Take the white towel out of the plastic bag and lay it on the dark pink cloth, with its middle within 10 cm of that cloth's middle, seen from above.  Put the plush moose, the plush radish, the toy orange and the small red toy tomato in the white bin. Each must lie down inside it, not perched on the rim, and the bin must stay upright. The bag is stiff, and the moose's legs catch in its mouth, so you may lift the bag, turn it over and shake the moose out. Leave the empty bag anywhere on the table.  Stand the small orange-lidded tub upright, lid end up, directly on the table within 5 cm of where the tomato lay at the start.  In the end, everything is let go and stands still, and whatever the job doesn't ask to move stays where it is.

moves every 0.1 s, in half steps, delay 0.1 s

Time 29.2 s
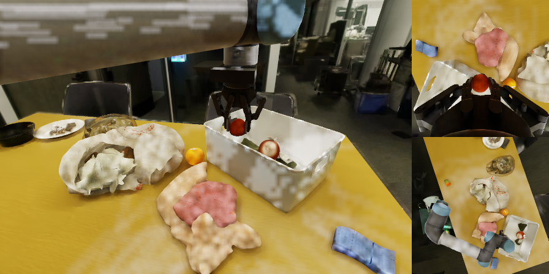C529 R522560374500600500404500529038

R580474561499458502490
R562482548499466502490
R544490535499474502490
R526496523500484500490
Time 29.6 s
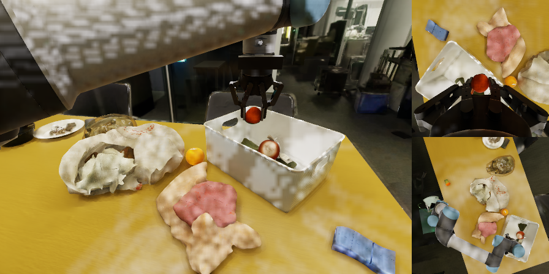C529 R532556381500600500401500512038

R514500515500490500490
R506502509
R502504504
R500504503
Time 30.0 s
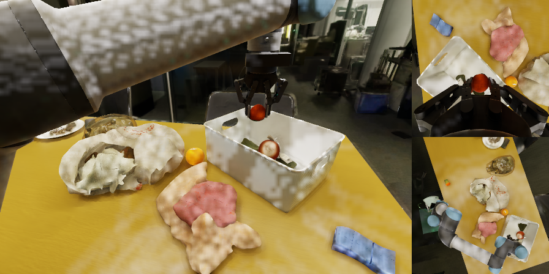C529 R534556383500600500400500509038

R499504502
R499504502
hold
hold
hold
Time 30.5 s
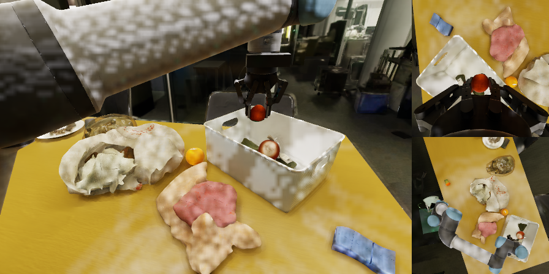C529 R534557383500600500400500508038

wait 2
R509522509500498500490
R532584525500490500490
R559668544500478500490
R578754560500468500490
R566722549500472500490
R563756546500468500490
